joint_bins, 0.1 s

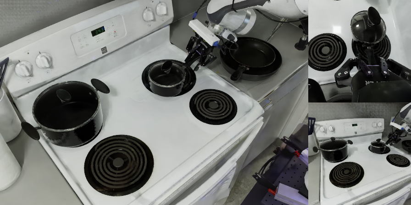R joints -11 18 1 -113 41 133 61, 642 -24 70, 22 46 -86, 97 -22 13, 56. Camera 111 781 895, 45 -49 -75, -73 -68 0

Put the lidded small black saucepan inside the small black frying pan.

128 128 128 128 128 128 128 163
